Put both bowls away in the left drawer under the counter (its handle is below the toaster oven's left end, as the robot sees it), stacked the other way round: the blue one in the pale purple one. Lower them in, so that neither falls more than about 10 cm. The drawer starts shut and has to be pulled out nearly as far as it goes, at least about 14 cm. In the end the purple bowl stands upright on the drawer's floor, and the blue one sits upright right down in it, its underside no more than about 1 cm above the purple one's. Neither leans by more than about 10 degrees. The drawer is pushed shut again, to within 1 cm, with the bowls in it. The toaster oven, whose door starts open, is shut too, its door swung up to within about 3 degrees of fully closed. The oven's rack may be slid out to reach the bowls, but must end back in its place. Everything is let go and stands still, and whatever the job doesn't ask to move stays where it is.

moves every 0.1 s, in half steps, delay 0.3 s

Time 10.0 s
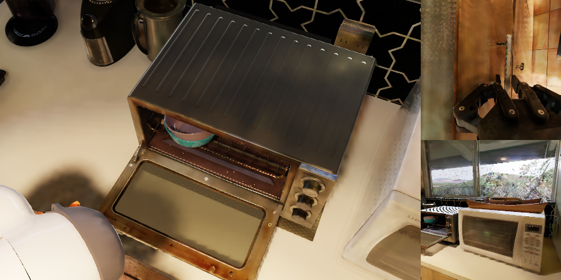C557 R414760337552579533466555423029e450617280

R498506503
hold
hold
hold
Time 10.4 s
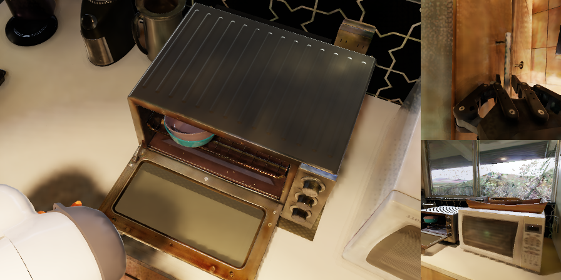C557 R413760337550580532464553423029e450617280

hold
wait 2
R502498501500498500470
R502498501500498500470
R503498500500500500473
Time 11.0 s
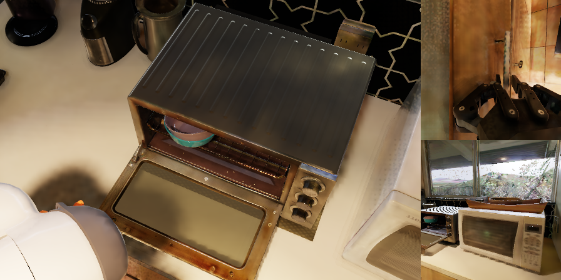C557 R413761337550581532464553423029e451618281

R501496498501500498484
R502494501501500498487
R502494501501500498487
R502494501501500498487
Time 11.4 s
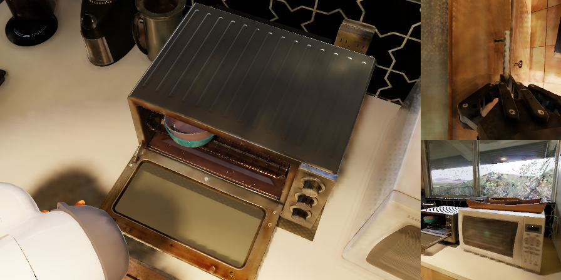C557 R413761337549581532464552423013e451618281

R502494501
R502494501
R502494501
R502494501
R502494501
R502494501
R491494478
R482494457
R470494430
R457494403
R449494387
R442494370
R437494361
R440496366
